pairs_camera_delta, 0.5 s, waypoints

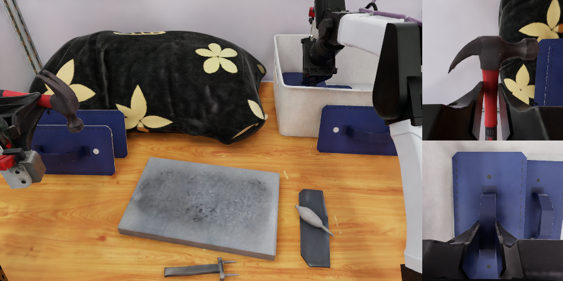R 270 -167 863, 4 9 100, 100 2 -4, 20. L -301 -61 547, 69 -49 54, 2 76 65, 22. Camera 549, -2 -75 -67

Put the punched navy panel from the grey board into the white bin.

R: position x=+5 y=+27 z=+28 rotation rx=-1.5 ry=+1.7 rz=+1.2 grip=-20 | L: position x=+0 y=+0 z=+0 rotation rx=+0.1 ry=-0.1 rz=+0.1 grip=-22
